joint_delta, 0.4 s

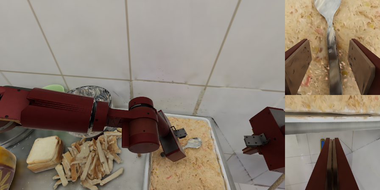R joints 72 74 -63 -102 138 41 -41, 478 -338 158, 17 7 -98, 98 -14 16, 0. L joints -41 108 23 -73 -107 41 -12, 530 -130 101, 17 -46 -87, -97 -26 -5, 36. Base. Camera 271 -2 570, 75 0 -66, 0 -100 0

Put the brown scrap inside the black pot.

L509478453534453640784499 B500500500
